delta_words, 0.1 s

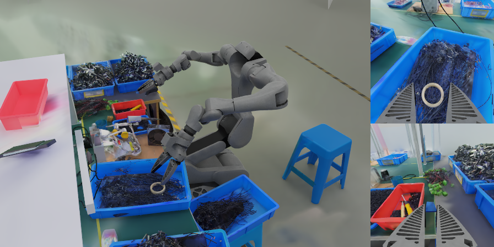R -289 1012 1853, -83 46 -32, -33 6 94, 26. L -120 1016 1068, -56 76 -35, -53 0 85, 81. Camera 1111, 0 56 83, 100 0 0

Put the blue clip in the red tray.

R left 5 up 9 near 29 tipnear 2 tipleft 2 close 5 L right 0 tipaway 0 open 1
